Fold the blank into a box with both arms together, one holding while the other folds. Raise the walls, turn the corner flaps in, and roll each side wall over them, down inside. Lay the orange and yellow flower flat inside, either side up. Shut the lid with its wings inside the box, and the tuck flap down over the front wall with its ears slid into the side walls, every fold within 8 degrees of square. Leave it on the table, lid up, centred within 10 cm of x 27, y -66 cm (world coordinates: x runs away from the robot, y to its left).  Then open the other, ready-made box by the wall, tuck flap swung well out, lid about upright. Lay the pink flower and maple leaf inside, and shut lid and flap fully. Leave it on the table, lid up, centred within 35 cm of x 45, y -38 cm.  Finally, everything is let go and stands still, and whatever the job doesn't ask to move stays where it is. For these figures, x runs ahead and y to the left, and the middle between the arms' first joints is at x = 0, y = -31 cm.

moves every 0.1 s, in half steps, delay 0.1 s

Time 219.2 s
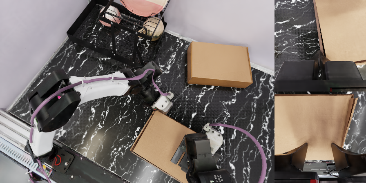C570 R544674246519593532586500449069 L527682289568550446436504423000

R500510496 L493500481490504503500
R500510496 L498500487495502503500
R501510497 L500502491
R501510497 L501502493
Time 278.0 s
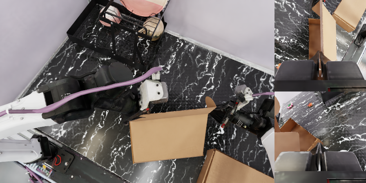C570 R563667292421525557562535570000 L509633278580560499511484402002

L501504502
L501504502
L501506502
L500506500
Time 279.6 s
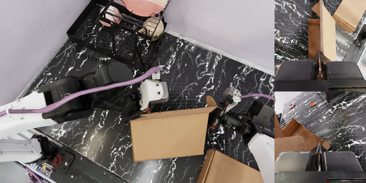C570 R555670291421525556561537570000 L510633278580559499510485402002

R499514507 L500504500
R499514507 L500504500
R499518507 L500504500
R498524505 L500504500
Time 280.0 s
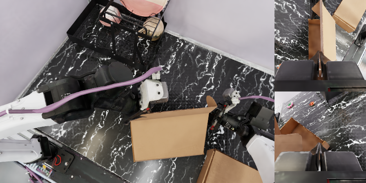C570 R555672291421524557562535570000 L510633278580559499510485402002

R497530504 L500504500
R499534503 L500504500
R498534501 L500504500
R498534501495500498500 L500504500
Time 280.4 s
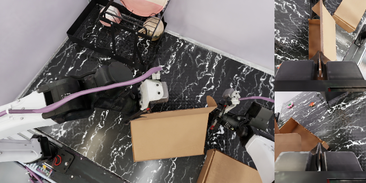C570 R555672291421523557561534572000 L510633278580559500510485402002

R500534500492502497500
R500534500492502497500
R500532500491502496500
R499534498491502496500
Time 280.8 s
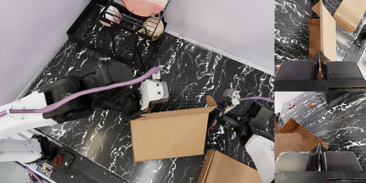C570 R555672292420522557560534572000 L510633278580560500511485402002

R499532498491502496500
R500532500491502496500
R500532500491502496500
R500532500491502496500
R500532500491502496500
R502532499491502496500
R500532500491502496500 L506482468510500502514
R500532500491502496500 L513464437519498502508
R500532500491504496500 L514452417526498503506
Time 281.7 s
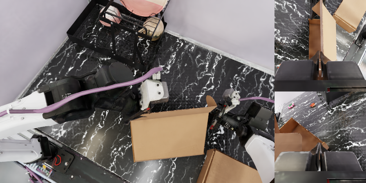C570 R555672292420521556560533573000 L510633277580560501510487401007

R502532499491504496500 L512440411530496501500
R502532499490504494500 L503444438524492499500
R501530497489504496500 L497454441524488499500
R499530498489504496500 L497460436524488499500
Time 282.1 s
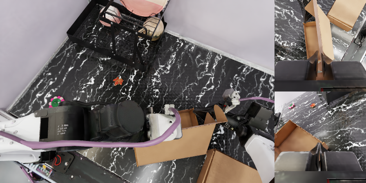C570 R555672292420520556560533573000 L514628263579561506506502400009

R501530497489504496500 L497464441522488500500
R501530497489504496500 L497470436521490503500
R501530497489504496500 L496478439521486503500
R501530497489504496500 L495482449520486504500
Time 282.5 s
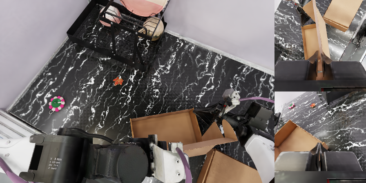C570 R555672292420520556560533573000 L515625250579560512505514401008

R501530497489504496500 L496488442521488501500
R501530497489504496500 L494492447519486502500
R501530497489504496500 L494492452518486500500
R501530497489504496500 L496486469513488498500
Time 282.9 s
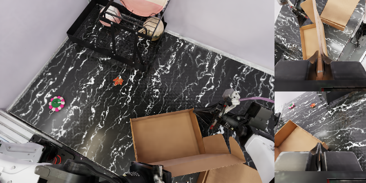C570 R555672292420520556560533573000 L516626236578560519504525403008

R501530497489504496500 L493486481510486497500
R501530497489504496500 L492486488509486496500
R501530497489504496500 L495484485509488496500
R501530497489504496500 L497482481508490494500
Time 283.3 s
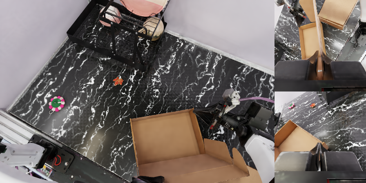C570 R555672292420520556560533573000 L516628232577560523505530405008

R501530497489504496500 L498480487506490495500
R501530497489504496500 L498478492504490494500
R501530497489504496500 L498478492504490494500
R501530497489504496500 L497478490504492494500
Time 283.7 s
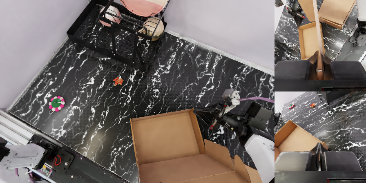C570 R555672292420520556560533573000 L517629229576560525505533406008

R501530497489504496500 L498478487504492494500
R501530497489504496500 L497476495503492492500
R501530497489504496500 L496474500501492493500
R501530497489504496500 L496472504501492493500
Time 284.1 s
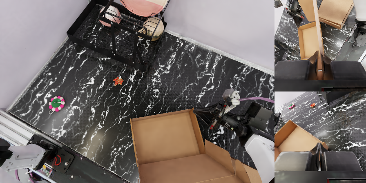C570 R555672292420520556560533573000 L517630226576559526505535407008

R501530497489504496500 L496472506501492493500
R501530497489504496500 L496472506501492493500
R501530497489504496500 L496474506501492493500
R501530497489504496500 L496476506499492494500
R501530497489504496500 L496484506500494496500
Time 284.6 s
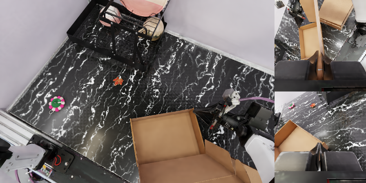C570 R555672292420520556560533573000 L517628226577558528507535407008

R501530497489504496500 L496492506
R501530497489504496500 L497496504
R501530497489504496500
R501530497489504496500
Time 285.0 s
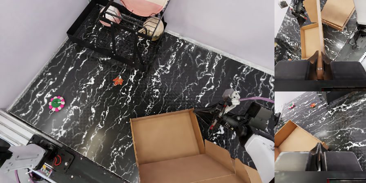C570 R555672292420520556560533573000 L517626227577557530510535407008

R501530497489504496500
R501530497489504496500
R501530497489504496500 L500498500499502498522
R501530497489504496500 L500498500499502498522
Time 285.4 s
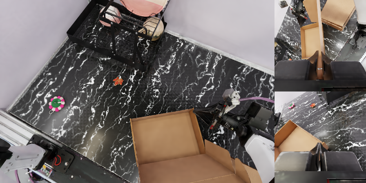C570 R555672292420520556560533573000 L517626227577557530510536407011

R501530497489504496500 L500498500499502498517
R501530497489504496500
R501530497489504496500
R501530497489504496500
R501530497489504496500
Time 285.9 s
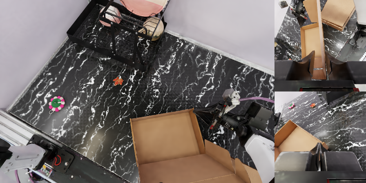C570 R555672292420520556560533573000 L517626227577556530510535407030

R501530497489504496500 L476488492
R501530497489504496500 L454476483
R501530497489504496500 L432464476
R501530497489504496500 L420454478
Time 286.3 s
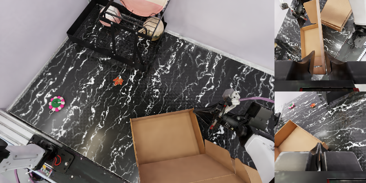C570 R555672292420520556560533573000 L513623224579556527507535406030

R501530497489504496500 L443460493502494504500
R501530497489504496500 L465472506501490502500
R501530497489504496500 L483488515502490504500
R501530497489504496500 L489500514504490503500
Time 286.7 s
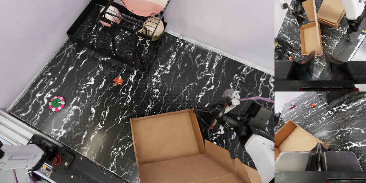C570 R555672292420520556560533573000 L506618221579556525506534406030

R501530497489504496500 L495498512503492501500
R501530497489504496500 L497496508502494499500
R501530497489504496500 L500496509
R501530497489504496500 L500496504
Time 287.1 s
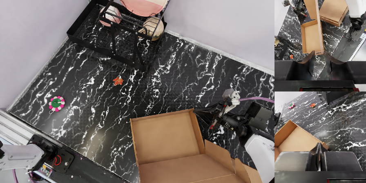C570 R555672292420520556560533573000 L505618222578556528508535407030

R501530497489504496500
R501530497489504496500
R501530497489504496500
R501530497489504496500 L502504499
